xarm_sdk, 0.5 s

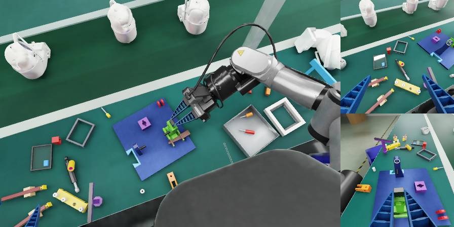R 357 -69 154, -19 85 -49, 98 22 0, 19. L 242 405 237, 74 -33 -59, -39 -92 2, 101. Camera 144 23 878, 31 -11 -94, -33 -95 0
right.set_servo_cartesian([356.7, -68.9, 154.2, -179.5, -60.5, 102.1])
right.set_gripper_position(159)
left.set_servo_cartesian([241.7, 404.9, 236.5, 178.3, -54.1, -21.8])
left.set_gripper_position(850)

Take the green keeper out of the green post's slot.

right.set_servo_cartesian([356.7, -69.1, 175.6, -179.6, -60.7, 102.3])
right.set_gripper_position(0)
